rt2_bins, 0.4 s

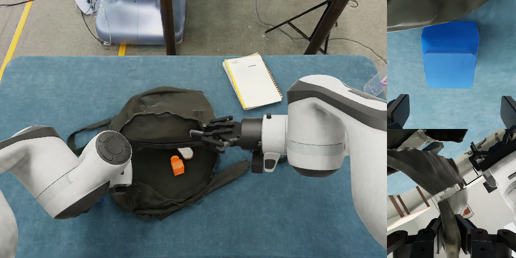R 463 -19 240, 15 95 -28, -81 28 52, 11. L 354 303 102, -6 51 -86, -99 -11 0, 85. Camera 210 -9 852, 39 0 -92, 0 -100 0

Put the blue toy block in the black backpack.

0 128 128 128 128 128 128 255 128 130 109 128 128 128 0
